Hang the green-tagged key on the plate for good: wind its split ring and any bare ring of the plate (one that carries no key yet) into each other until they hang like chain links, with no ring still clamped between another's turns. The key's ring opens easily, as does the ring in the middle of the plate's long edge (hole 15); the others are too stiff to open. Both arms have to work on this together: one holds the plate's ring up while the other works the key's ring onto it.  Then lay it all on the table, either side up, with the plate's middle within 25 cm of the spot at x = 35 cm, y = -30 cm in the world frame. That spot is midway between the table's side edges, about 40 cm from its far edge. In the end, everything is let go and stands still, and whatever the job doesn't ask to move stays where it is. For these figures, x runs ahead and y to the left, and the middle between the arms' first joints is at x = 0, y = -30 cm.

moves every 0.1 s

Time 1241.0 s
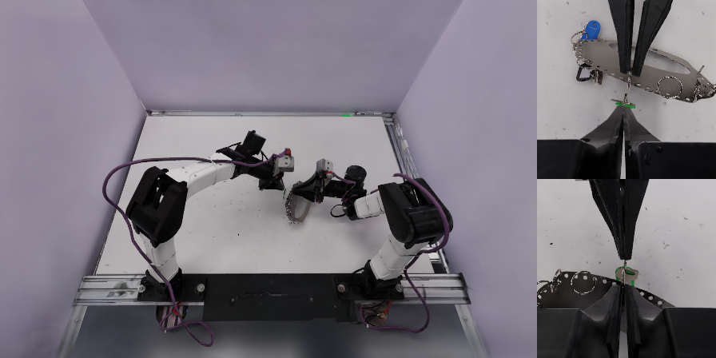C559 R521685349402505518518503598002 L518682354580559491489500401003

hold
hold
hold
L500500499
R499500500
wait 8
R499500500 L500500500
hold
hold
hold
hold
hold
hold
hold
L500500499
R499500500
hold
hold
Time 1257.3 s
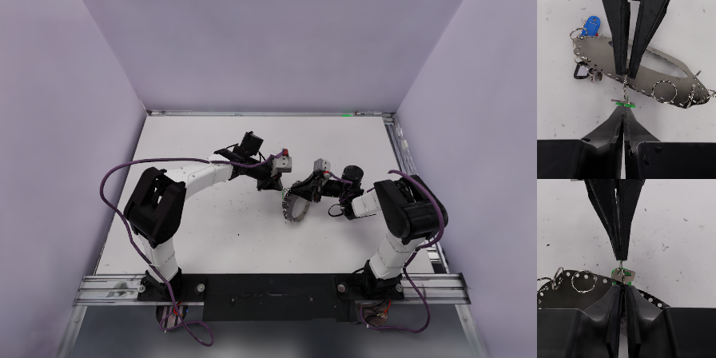C559 R519686350402505518518502598002 L517683354581558491489500401003

L498502500
L498502500
L498502500
L498502500
L498502500
L498502500
L498502500
L498503501507496501498
L499504503514494500498
L499504505520491500498
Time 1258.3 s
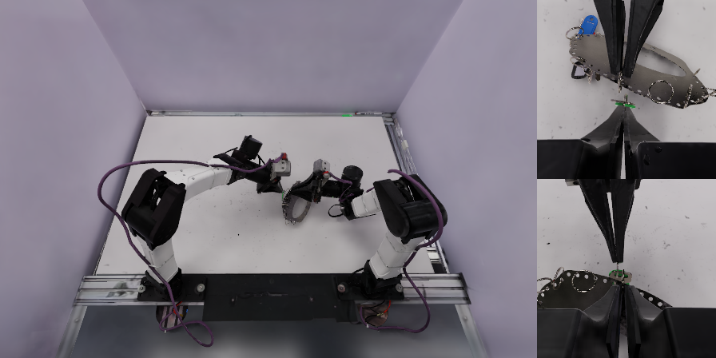C559 R519687349402506518518503598002 L517685352582557493488505401003

R501498500 L499500511525488500498
R500497500 L497499519527484501498
R500497500 L496501523527482501498
R500497500 L495501524521483502498
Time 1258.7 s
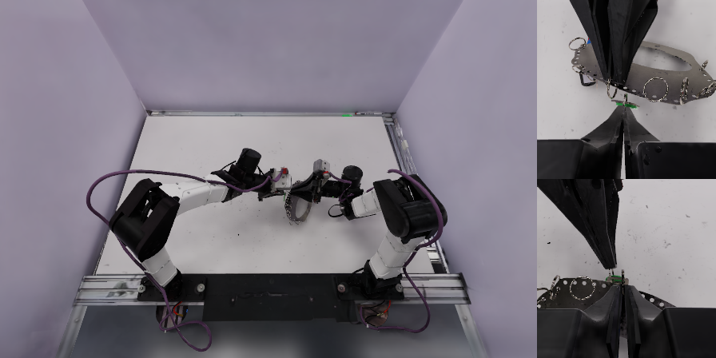C559 R519687349402506517518504598002 L518686350584554508493526404003

R500497500 L495500523514486502498
R500497500 L494497523509487502498
R500497500 L492497520506489503498
R500497500 L491500516504490503498
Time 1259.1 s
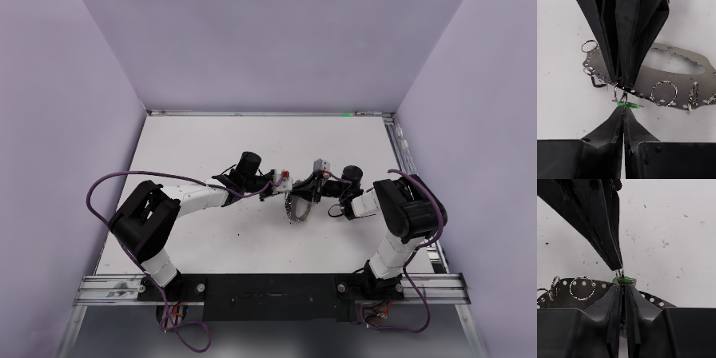C559 R519687350402506519519504598002 L519685352584552515496533406003

R500497499 L491501515504490504498
R500497498 L491501515504490504498
R500498498 L492501514503491503498
R500498498 L492501512503492503498
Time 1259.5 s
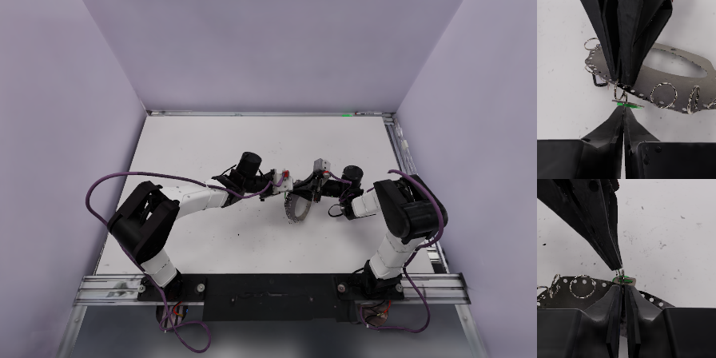C559 R519687350402506519520502598002 L519685353583552518499534406003

R500500497 L494502510502494503498
R500500497 L495501508502495502498
R499501496 L497500507502497501498
R499502496 L498499505
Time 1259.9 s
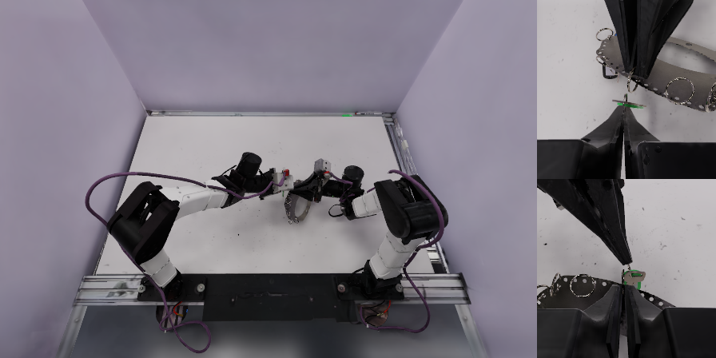C559 R520686350402505518519502598002 L517685356581554525504537407003

hold
L500501497
L501501496498502500498
L501501495498503500498
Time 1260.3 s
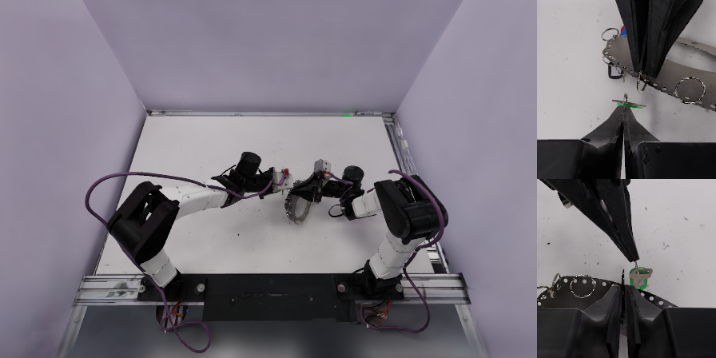C559 R520687349402505518518502598002 L517685356581553526505538407003

L501501495498503500498
L501501495498503500498
L501501496
L501501498
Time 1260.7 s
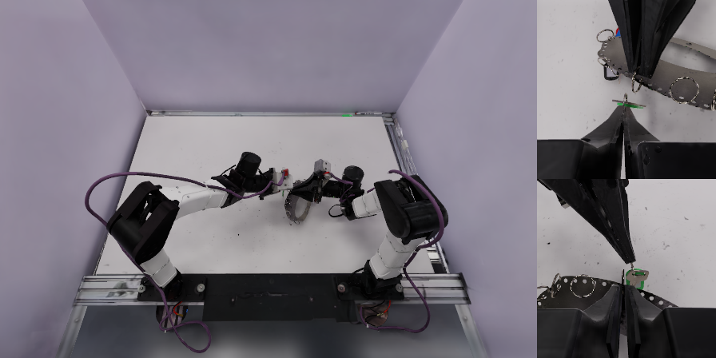C559 R520687349402505518518502598002 L517685355581554523503536407003

hold
hold
hold
L501499502
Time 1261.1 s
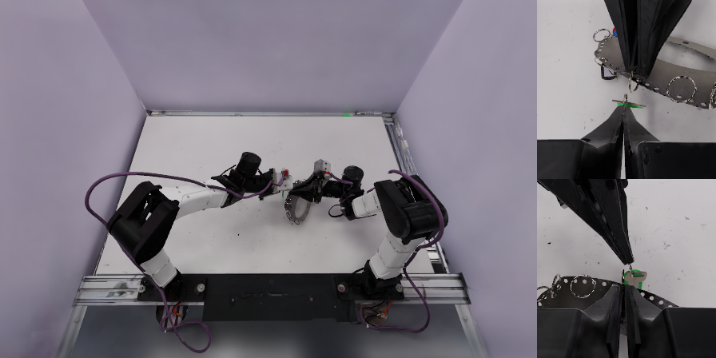C559 R520687349402505517518502598002 L517686355581554522502536407003

L501499502
hold
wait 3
L502501499502501500498
L504501498504503501498
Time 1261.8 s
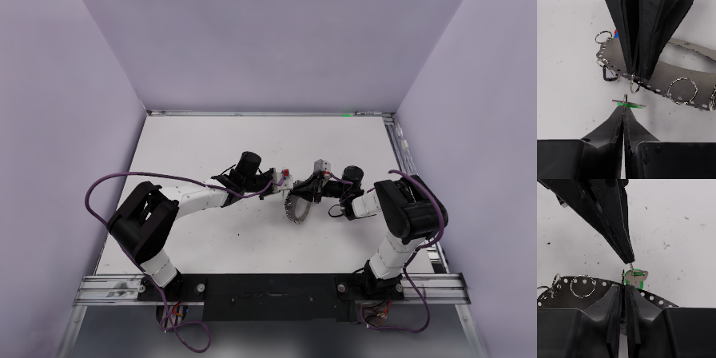C559 R520687349402505518518502598002 L517685355581554522502536407003

L506501498506504501498
L508501497507505501498
L507501497506504500498
L505501498504503500498
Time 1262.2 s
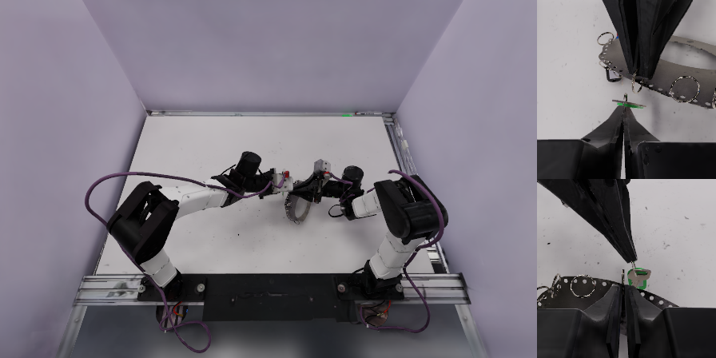C559 R520687349402505518518503598002 L517685355581553523499541409003

L505501497503502500498
L505502497
L505503497
L505503496
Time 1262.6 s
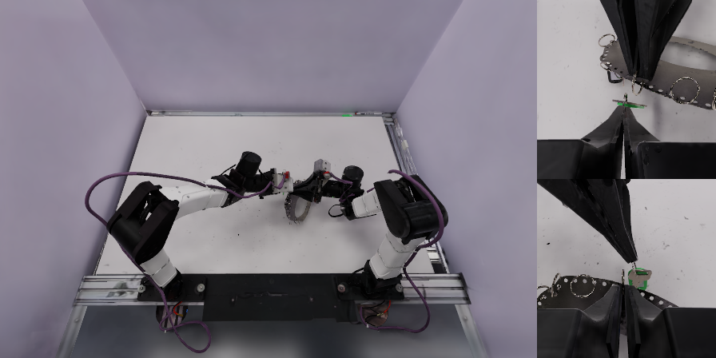C559 R520687349402505518518503598002 L518685355582553523498542409003

L504503497
L502504498
L500505500
L498506500
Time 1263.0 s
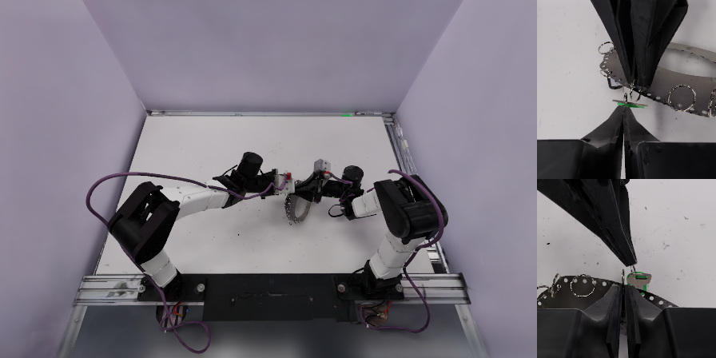C559 R520687349402505518518503598002 L519684355583552523498543410003

L498506499
L498505499
L498504499
L498504499
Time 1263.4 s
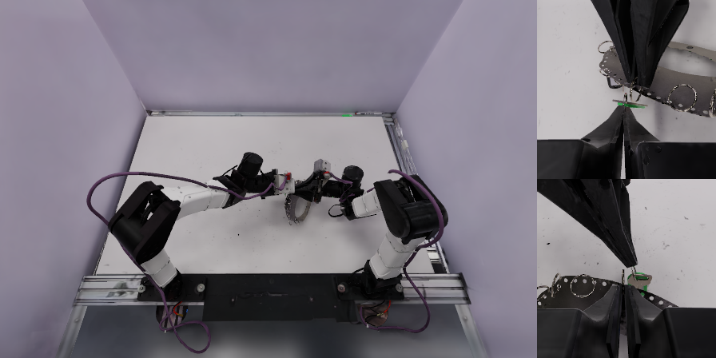C559 R520687349402505518518503598002 L519684355582552523498543410003

L498504499
L498503499
hold
hold
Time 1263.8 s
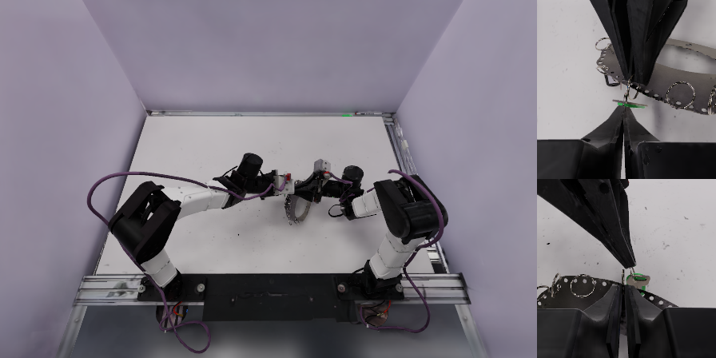C559 R520687349402505518518503598002 L519685355582553523498543410003

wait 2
L501500497
L502499495
L502499495
L502497497
L501496500
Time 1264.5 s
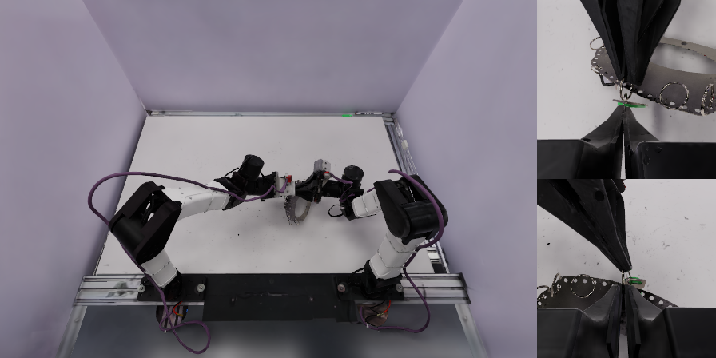C559 R520687349402505518518503598002 L519686354581554522497542410003

L501495500
L501495500
L501495500
L501496500
L501496500
L501496500
L500496500
L501496500
L501496500
L501496500
L501496499
L501495498
L501495498
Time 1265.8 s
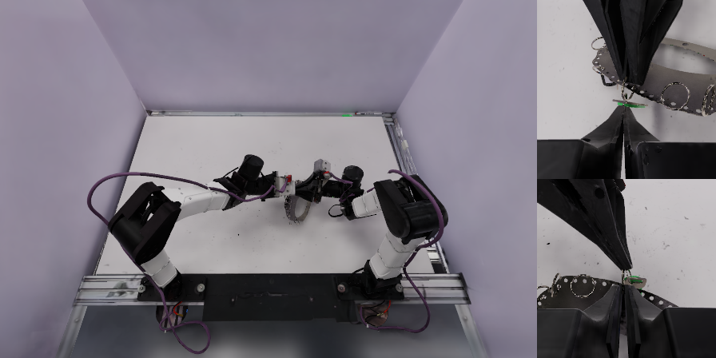C559 R520687349402505518518503598002 L519686354581553523498543410003

L501497497
L501500497
L501503497
L500504498
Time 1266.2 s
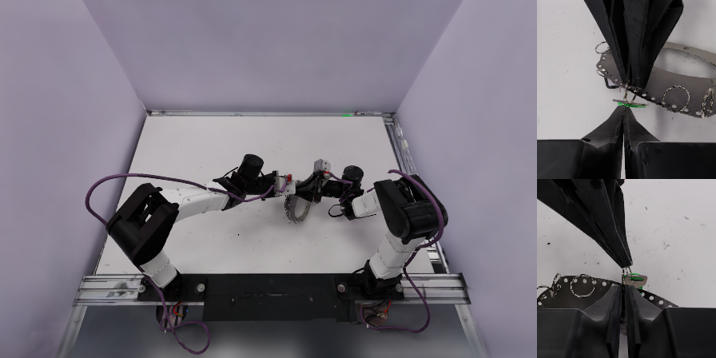C559 R520687349402505518518503598002 L519684354582552524498544410003

L500504498
L500504498
L500504498
L500504498
L500504498
L500504498
L500504498
L500504498
L500504497
L499505496
L499504496
L500504496
L500503497
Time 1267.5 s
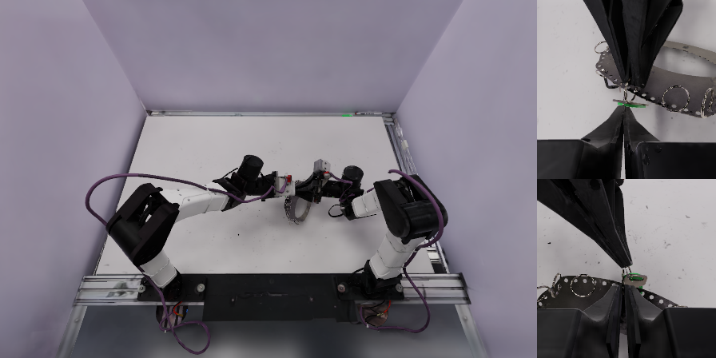C559 R520687349402506517518503598002 L519685353582552524498544410003

L500503497
L500503497
L500502497
L500502497
L500502497
L500502497
L500502497
L500502497
L500502497
L500502498
L500503497
L500503496
L500503496
L500502496
L500502496
L500502496
L500502496
L500502496
L500502496
L500502497
L500502497
L500502497
L500502498
L500502498
L500502498
L500502498
L500502498
L500502498
L500502498
L500503497
L500503496
L500503496
L500503496
L500503497
R500498502 L500502497
R500499501 L500503497
R500498502 L500502497
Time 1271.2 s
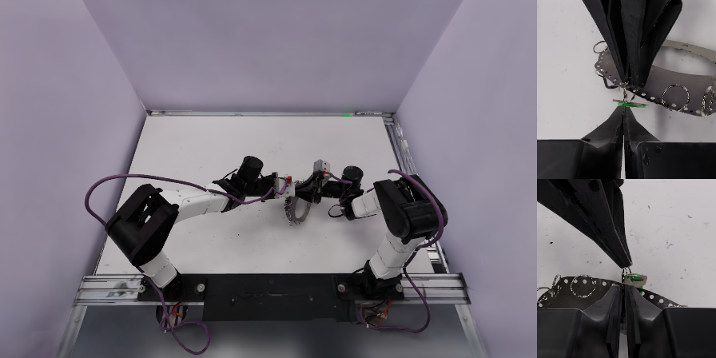C559 R519687349402506517517504598002 L519685353582552524499544410002

R500498502 L500502497
R500498502 L500502497
R500498502 L500502498
R501498502 L500502498
R501498502 L500502498
R500498502 L500502498
R500498501 L500502498
R500499501 L500502498
R500499502 L500502497
R500498502 L500503496
R500499502 L500503496
R500499502 L500503496
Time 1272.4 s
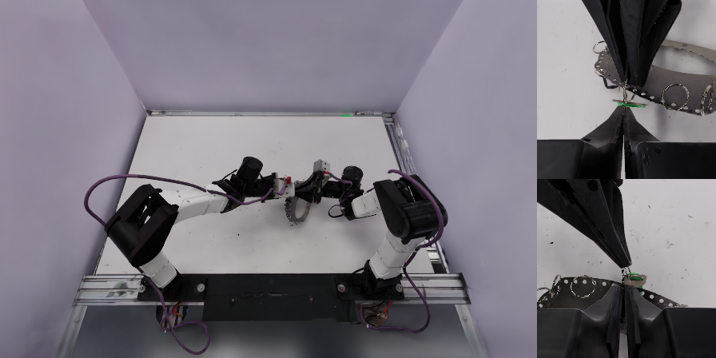C559 R519687349402506517517504598002 L519685353582552525499544410002

R500499501 L500503497
L500503497
L500502497
R500499501 L500503497
R500499502 L500502497
R500499501 L500503497
R500499501 L500503497
R500499501 L500502497
L500502497
L501502497
L501503497
L500503496
L500503495
L500503495
L500503495
L501503496
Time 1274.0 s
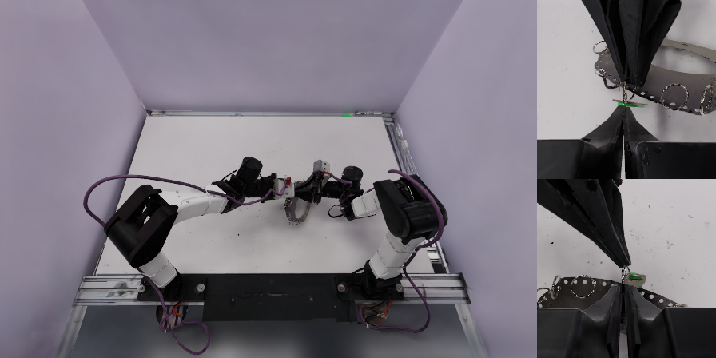C559 R519687349402506517517504598002 L519685352582552525499545411002

L501503496
L501503496
L501503496
L501503496
L501503495
L501503495
L501503495
L501503495
L501503495
L501504495
L501504494
L501504494
L501504494
L501504494
L501504494
L501504494
L501504494
L501504494
L501504494
L501504494
L501504494
L501504494
L501504494
L501504494
L501504494
L500501499
L500498504
L500498504
L501497504
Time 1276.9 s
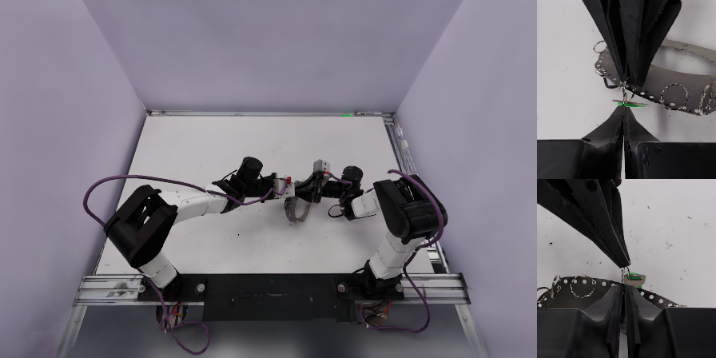C559 R519687349402505517517503598002 L519685353582552525499545410002

L501498503
L501498503
L501498503
L501498503
L501498503
L501498503
L501498503
L501498503
L501498503
L501498503
L501498504
L501498504500508499498
L501498505502514499498
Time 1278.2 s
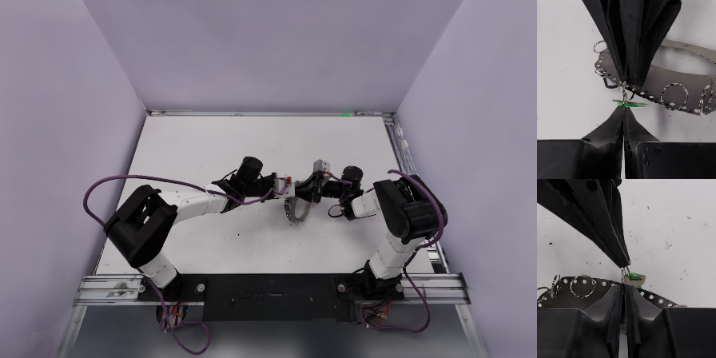C559 R519687349402505517517503598002 L518685353582552524498544410002

L502498505503519499498
L502499505504523499498
R500501498 L502499504505525498498
R500501497 L502499503505526498498
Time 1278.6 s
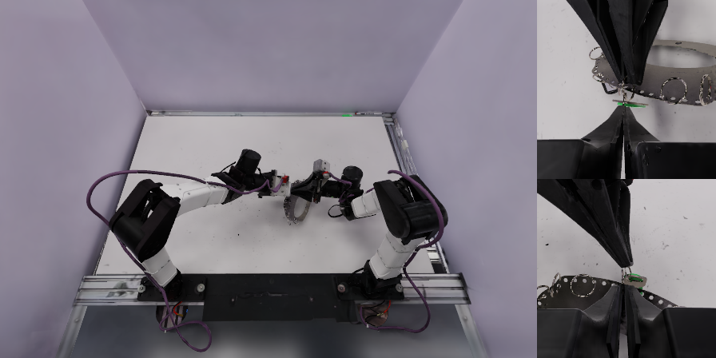C559 R519687350402506519519503598002 L518685353585552511483546413002

R500501496 L502499502504520498498
R499501496 L501499501503514498498
R499501496 L500498501502509498498
R500503498 L501493504503506497498
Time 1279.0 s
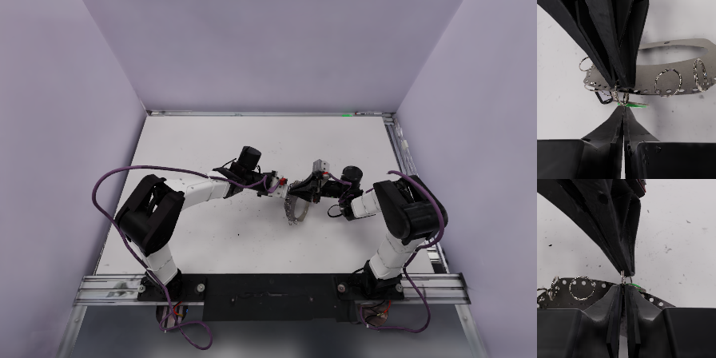C559 R518686349402505517517502599002 L519686352585552501473547416002

R502504500 L500493507503503497498
R502504500 L500493508503503497498
R502504500 L500493508502502497498
R502504501 L500493508502501498498
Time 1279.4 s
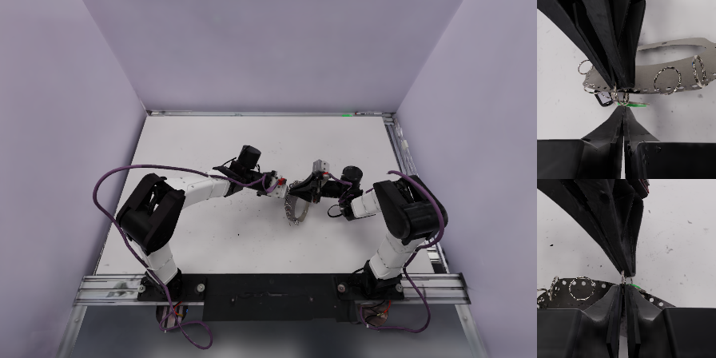C559 R518686348401505516516502599002 L519686352586551498470547417002

R502503501 L500494507
R502503500 L500494507503499499498
R502504500 L500495506503498499498
R501504499 L500496505502498499498
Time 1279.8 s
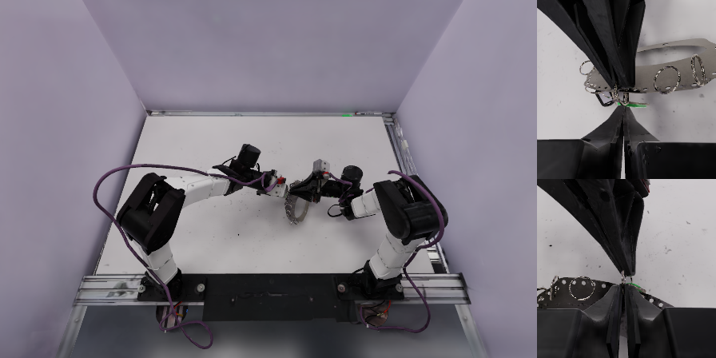C559 R519686349401505516517501599002 L519685352586551497470547417002

R501504499 L500497505
R501504499 L500497505
R501504499 L500497505
R501504498 L500497504
R501505498 L500497504
R501505498 L500498504
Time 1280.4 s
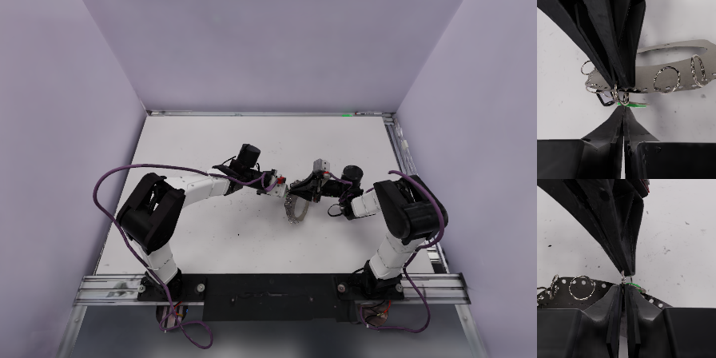C559 R519685349401504517517501599002 L519685352586551498470547417002

R501505498 L500498504
R501505498 L500498503
R500504498 L500498503
R500504498 L500498503
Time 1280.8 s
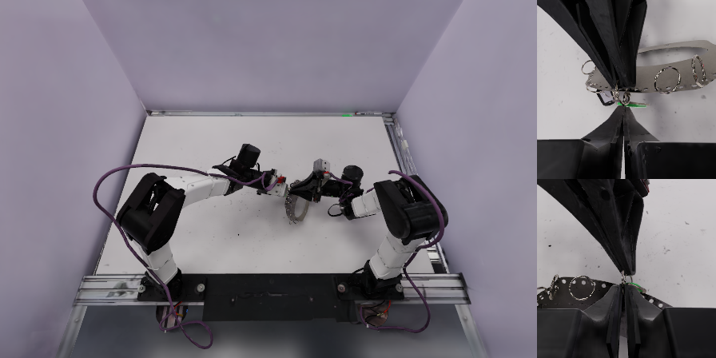C559 R519685349401504517517501599002 L519685353586550498471547417002

R500504498 L499498503
R500504498 L499499502
R500504498 L500499502
R500504498 L500499502
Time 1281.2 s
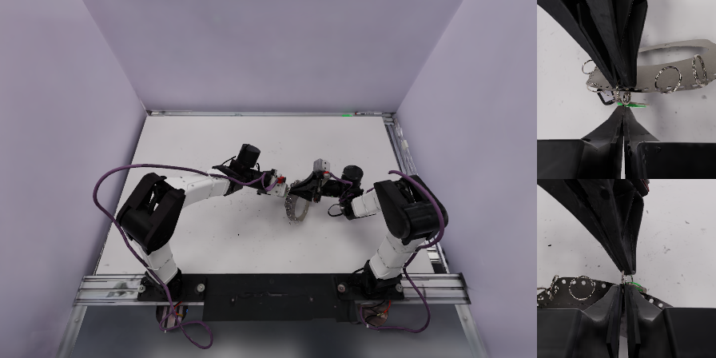C559 R519686349402505517517501599002 L519685353586550498471547417002

R500503498 L500498502
R500503498 L499498502
R500502498
R499500498
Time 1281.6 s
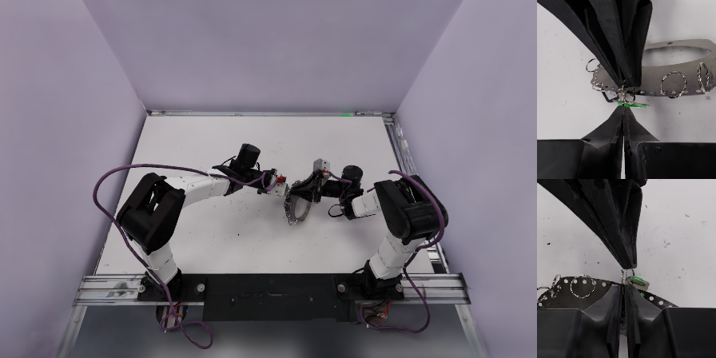C559 R519687350402506518518504598002 L519685353587550499471549418002

R498498497
R498497497502498501499
R498496497502498501499
R498496497502498501499 L499501499
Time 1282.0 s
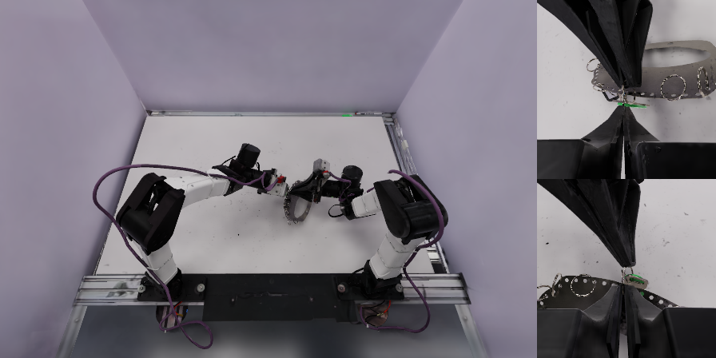C559 R519687350402507519519505598002 L519684353587549499471549418002

R498496496502498501499 L499502499
R498497496502498501499 L499502499
R498497497501498501499 L499502500
R498497497 L499502500
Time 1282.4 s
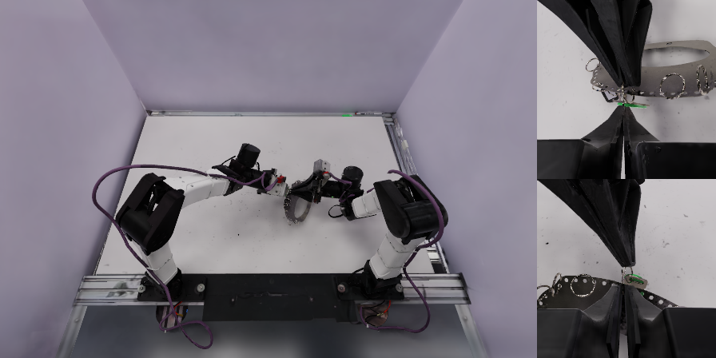C559 R519687349402506519519503598002 L519684353587550499471548417002

R498498498 L499502501
R498498499 L499502501
R499498500 L500502501
L501501501502506500498
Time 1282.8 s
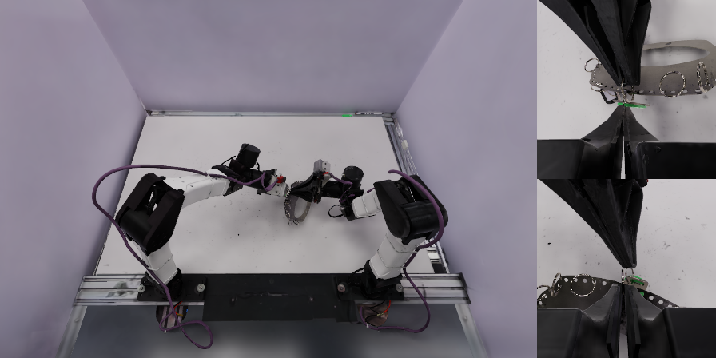C559 R519687349402505517518503598002 L519685353586550499471548417002

L501501501503512499498
L502500502504518498498
L504501501503522497498
L502505501503523497498
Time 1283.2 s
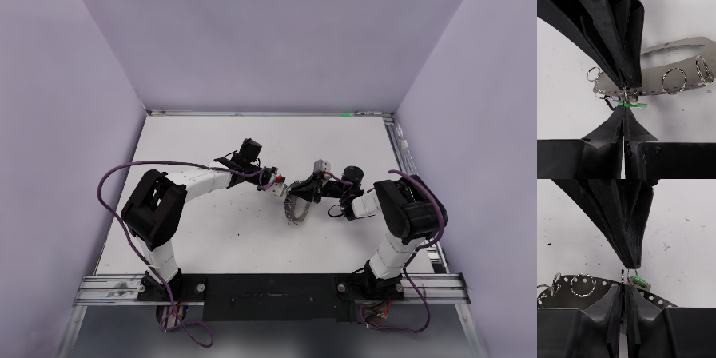C559 R519686349402505517517502598002 L519683353586550489460551424002

L501505499503523496498
L500504497502518496498
L499504496500512497498
L499504495499507497498
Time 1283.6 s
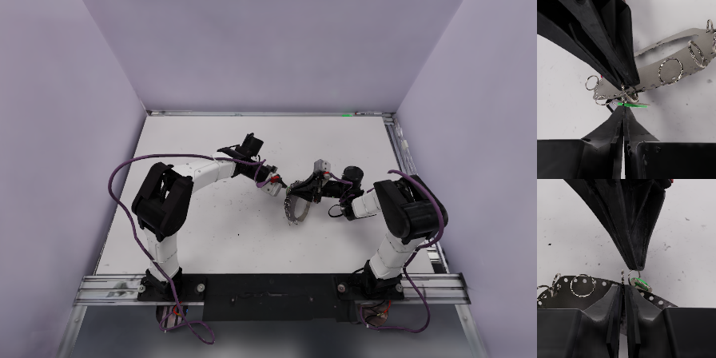C559 R519686349402505517518503598002 L519684353584550478449554433002

L500503497498504498498
L502503500498503498498
L502503501498502498498
L502503501498501498498
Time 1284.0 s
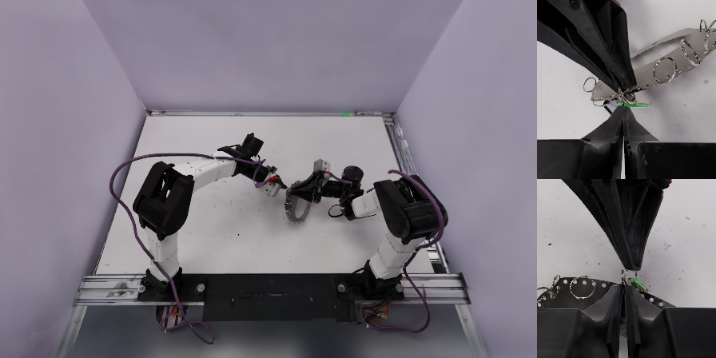C559 R519687349402505518518504598002 L519684352583549475448554434002

L501502501
hold
hold
hold
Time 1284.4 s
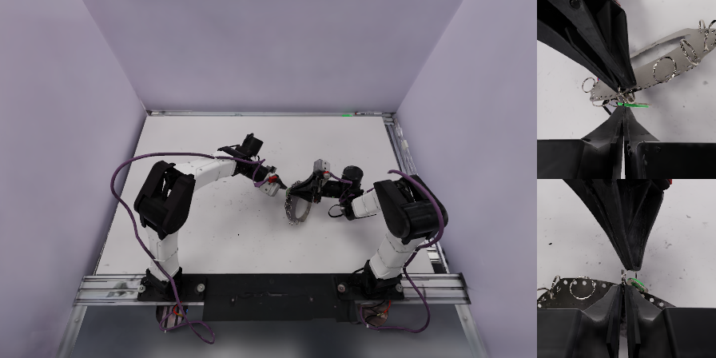C559 R519687349402506518518504598002 L519684352584548474448554433002

hold
hold
hold
hold
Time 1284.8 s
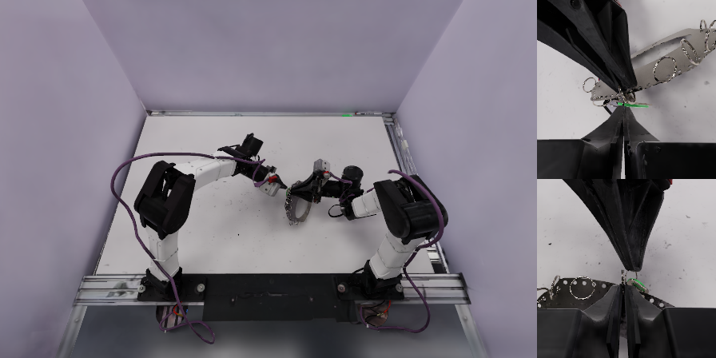C559 R519687349402506518518504598002 L519684353584548474449555434002

hold
hold
hold
hold
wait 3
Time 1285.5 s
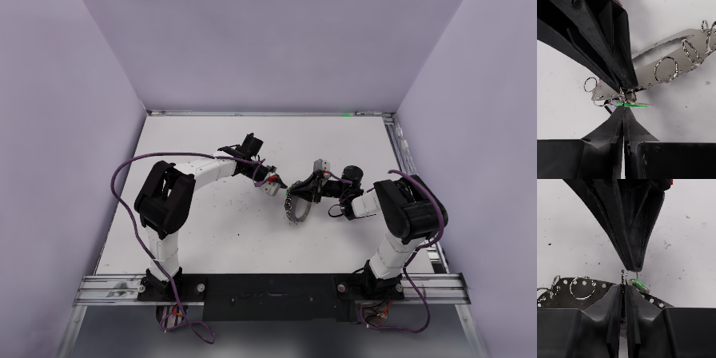C559 R519687349402506518518504598002 L519684353584548474449555434002

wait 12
L498502500
L498502500
L497503499
L496503499
L496503499
L496503499
L497503499
L497503499
L497503499
L497503498
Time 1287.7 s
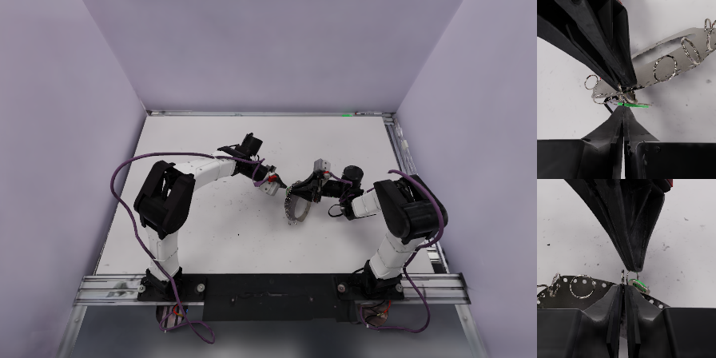C559 R519686349402505518518502598002 L519684353584548475449555433002

L498503497
R500502499 L499501498
R500502499
R500502499
